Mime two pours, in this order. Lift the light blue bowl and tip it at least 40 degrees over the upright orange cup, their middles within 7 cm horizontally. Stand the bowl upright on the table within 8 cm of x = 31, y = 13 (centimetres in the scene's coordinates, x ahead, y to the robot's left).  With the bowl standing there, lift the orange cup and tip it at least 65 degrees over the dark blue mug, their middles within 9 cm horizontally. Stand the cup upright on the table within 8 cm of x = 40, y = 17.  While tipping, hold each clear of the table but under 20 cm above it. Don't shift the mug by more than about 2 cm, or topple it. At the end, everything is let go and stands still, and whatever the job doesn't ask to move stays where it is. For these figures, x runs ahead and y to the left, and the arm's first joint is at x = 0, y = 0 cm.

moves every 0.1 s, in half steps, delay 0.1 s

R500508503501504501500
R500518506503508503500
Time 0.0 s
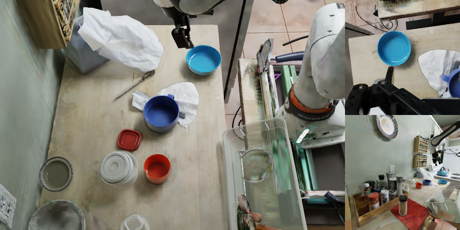C558 R514688424532593517489521403088e605589393

R499544514505520506500
R499568523509530510500
R503592530511538512485
R505602536512542513485
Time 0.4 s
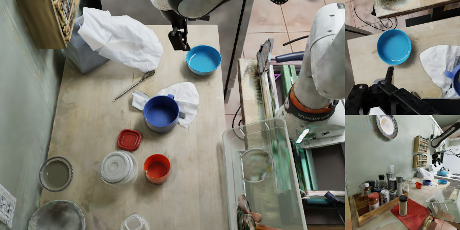C558 R512693425530594516480523405087e603588394

R508584530511536512488
R507584532513536512485
R505584533515538514487
R507570529513532512487
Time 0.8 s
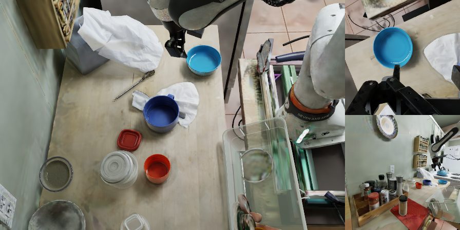C558 R512707429527595515459525412067e597588395

R509578532512534511474
R508580533513536512481
R508572530512532511484
R510568529511530509494
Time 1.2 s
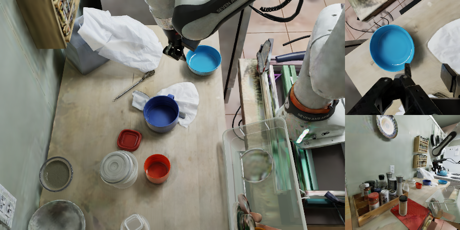C558 R511718433525596515444527422040e592588396

R508560525511526509500
R508552525509524508500
R509544522508520506500
R509538519508516506500
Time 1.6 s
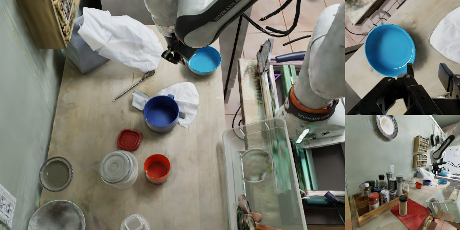C558 R511725435523596516435528429041e587588397

R509528516507512505500
R510524515505510506500
R510522515504510504500
R512522516504510504500
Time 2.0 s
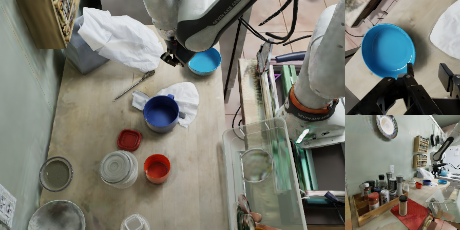C558 R511729436522596516430527434041e584589398

R512524516505510503500
R512522513505510503500
R512516511505506503500
R512510508
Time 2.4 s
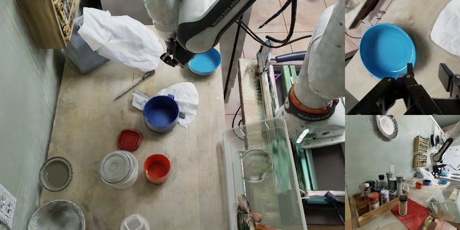C558 R511731437522596517427527437041e582589399

R512506508
R512504508
R512502508
R512502505
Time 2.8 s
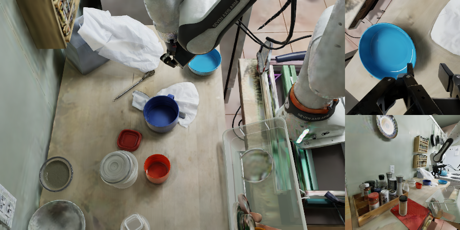C558 R511732438522596518427528438041e581589399

R508500503
R506498500
R503494500
R501494499
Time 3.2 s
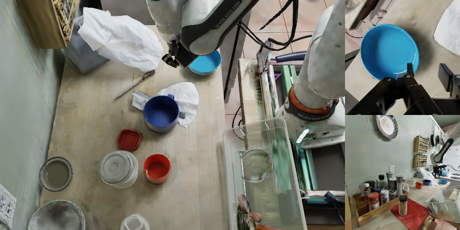C558 R512733438521596518426528438041e582589399

R500494500
hold
hold
hold
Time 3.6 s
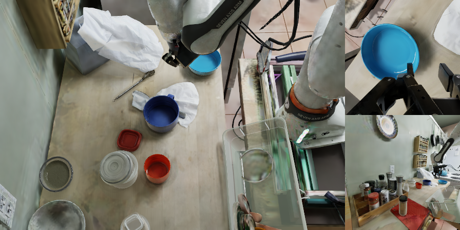C558 R512732438521596518426527438041e582589399

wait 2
R504518504
R508534509
R513562515
R514584519
R512590519
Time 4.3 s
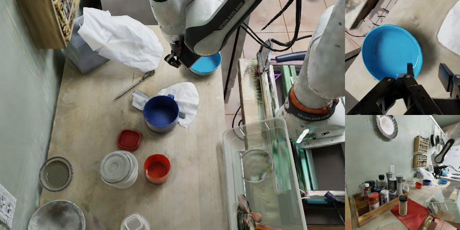C558 R514735440520596519426528438041e581590400

R509588516
R503566513
R500548508
R495528507499502499460
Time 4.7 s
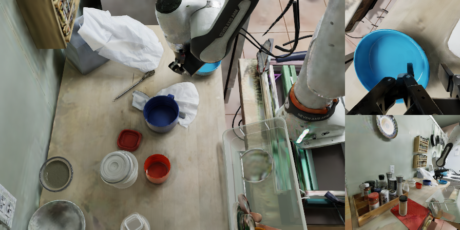C558 R517747441521596518427528438041e573592404

R491516505499502499460
R490510506500502500463
R487508506500502500473
R487508506500502500483
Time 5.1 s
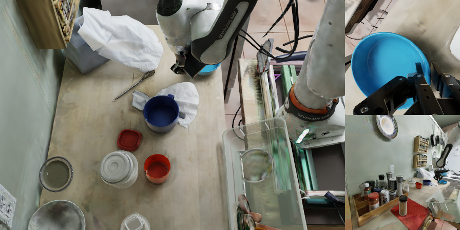C558 R517748441521596518427528438008e571592405

R487508506500502500492
R491510505
R493508504
R494508502
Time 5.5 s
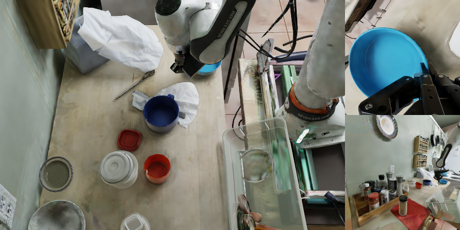C558 R516748442521596518426528439004e571593405

R497508500
R499508499
R499508499
R499508499
R500494497
R500482497
R499452490
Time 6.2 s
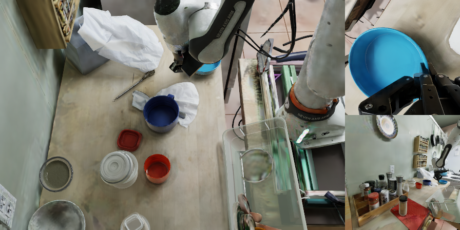C558 R516748442521596518426528439004e571593405

R500422482
R500406473
R502398466
R506420468
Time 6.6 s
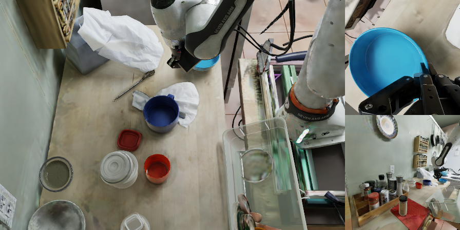C558 R514742443521596518425528440004e574591403

R512446471
R514468474496496498497
R518482476495496497497
R518486476495496497497
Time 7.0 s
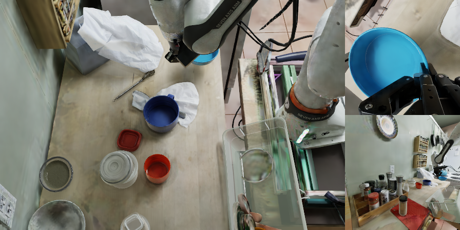C558 R513735442520596519425528440004e580590401

R515486478
R511488485
R506490492
R503496497
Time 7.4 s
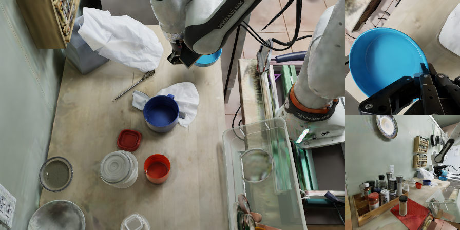C558 R515734439521596518426528438004e583589400

hold
hold
R497504503
R497504503
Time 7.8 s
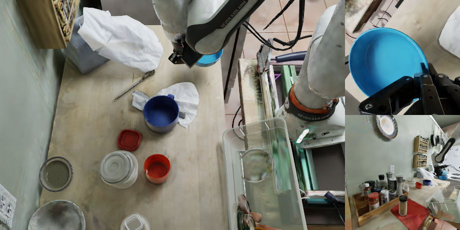C558 R515733438521596517426527438004e584589399

R497504503
R497504503
R497504503
R497504503
R497504503
R494496490500498500497
R490490477500494500497
R485476450500488500497
R483464427500482500497
R483454418500480500497
R487450413501480501497
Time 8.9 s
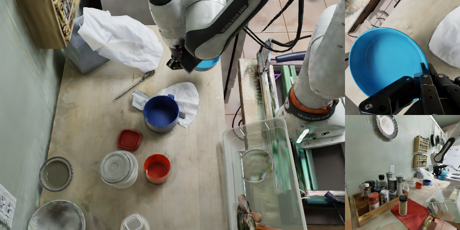C558 R512731430521596518431527433004e586589397

R488450411501480501497
R491454409501480501497
R497464430501484501497
R498472429501484501497
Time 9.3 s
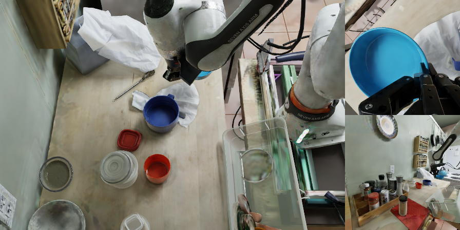C558 R510726418518596520437527427004e590588394

R496480426501484501497
R495484413500482500497
R497486430501486499497
R494488427503486500497
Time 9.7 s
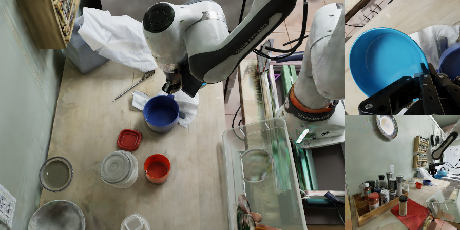C558 R508725405516596521445527421004e592588392

R489488424503486500497
R484488413501484501497
R487488428503488500497
R486490427503488500497
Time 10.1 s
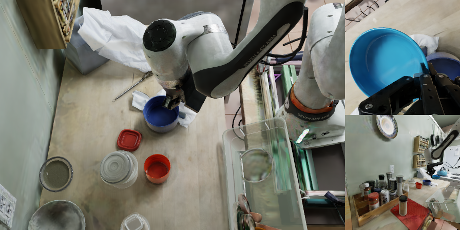C558 R507724394514596523453527416004e592588390

R483494424503488500497
R480496411503486500497
R483498427501490499497
R483498424501488499497
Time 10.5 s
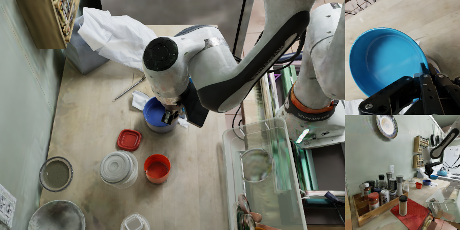C558 R505723384511596524459527413004e591588389

R482498420501486499497
R478498409501484499497
R483498427501490499497
R483498424502490496497
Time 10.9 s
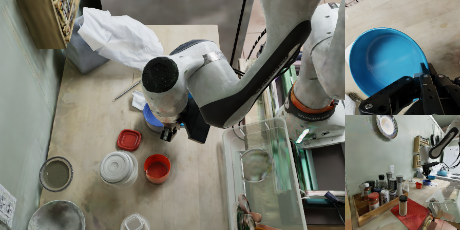C558 R503723372509596525467527409004e588589388

R482498420500488492497
R478498409499484490497
R482500425499488493497
R482502425497486484497
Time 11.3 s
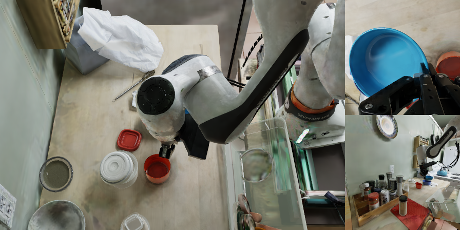C558 R501723361509596526475527407004e583589386

R484502428496486477497
R482500428496484474497
R482500441497488479497
R485502450497486476497
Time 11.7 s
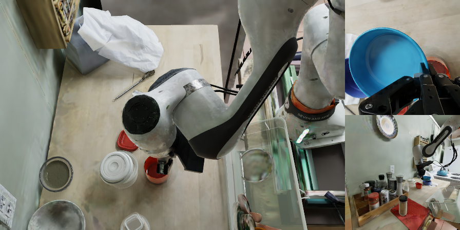C558 R500723352516596525484527405004e576591384

R488502457497486476497
R490502458496486474497
R490500461496488477497
R492500470498492483497
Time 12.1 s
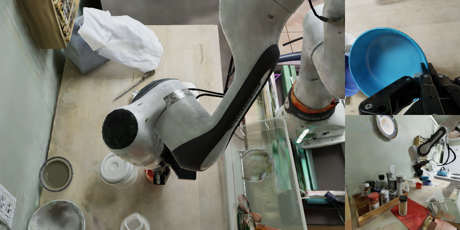C558 R499723346525594525494527404004e568594383

R493500474500490479497
R497500476499486474497
R496500474499484469497
R494502478498488477497
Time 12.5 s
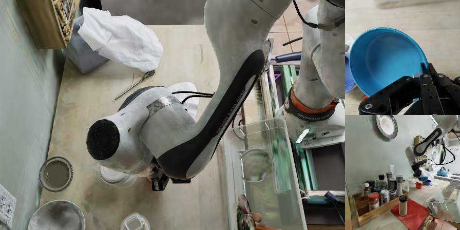C558 R499723343533591526502526404004e562597381

R493502483499492469497
R495502488498492459497
R495500491499494450497
R489504491499498445497
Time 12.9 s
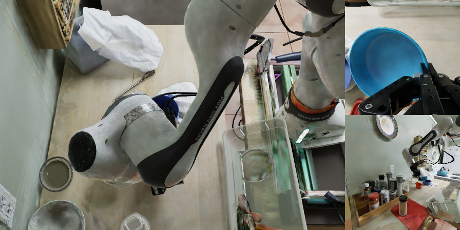C558 R501722341548583528514524404004e552603380

R485508495499502445497
R480512496500502443497
R479512497500504452497
R480512496501504459497
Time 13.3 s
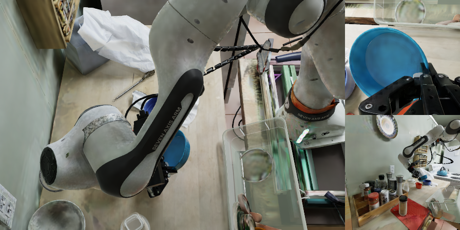C558 R501722341566569528520520404004e540612378

R482510495500504473497
R485506498501502486497
R487502498502502493497
R491496502
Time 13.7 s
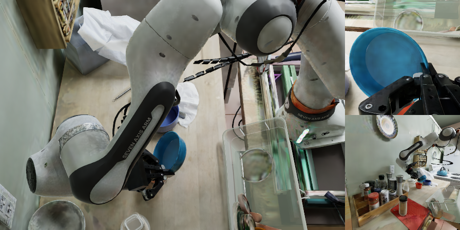C558 R500724340576560527522516404004e532622377

R494496502
R494498502
R497502503
R497504503
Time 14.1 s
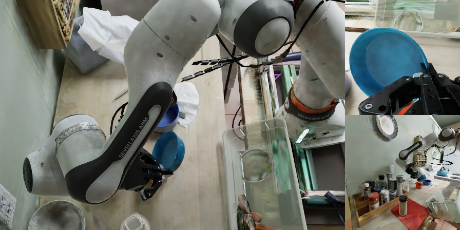C558 R499723340576559527522515404004e531623377

R500504503
hold
hold
hold
